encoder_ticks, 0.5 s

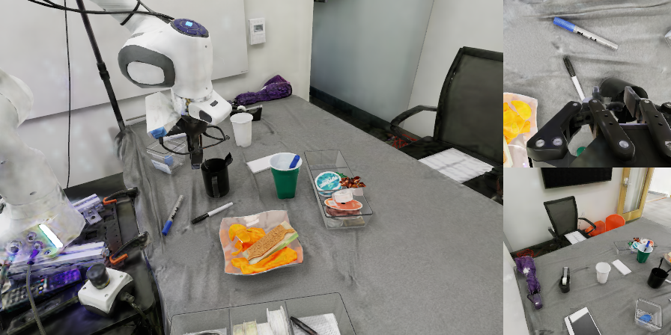R joints -14 -9 -1 -152 18 135 -18, 378 -56 186, -7 25 -97, 21 95 23, 34. Camera 242 -737 606, 33 76 -56, 90 -44 -6
1889,1943,2040,317,2250,3579,1848,34

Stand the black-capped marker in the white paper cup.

1881,2111,2040,173,2083,3993,1713,34
